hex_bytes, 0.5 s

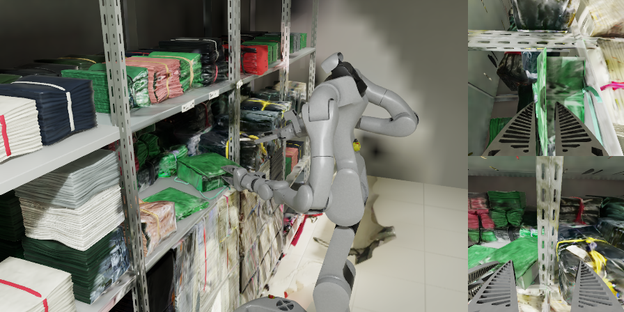R 135 643 2022, -86 35 37, 39 0 92, 119. L -46 774 1898, -59 9 80, 5 100 -7, 35. Camera 870, 0 34 94, 100 0 0

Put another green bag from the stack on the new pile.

80080080080080080003180176080C82580A811FFF
